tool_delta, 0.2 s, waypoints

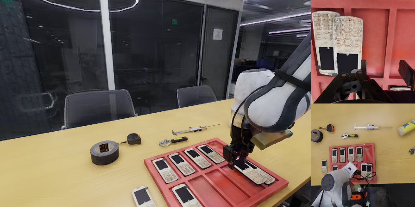R 303 391 465, 4 100 3, -90 5 -43, 52. Camera 473, 0 31 95, 100 0 0

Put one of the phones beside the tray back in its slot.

R504448507509501502527
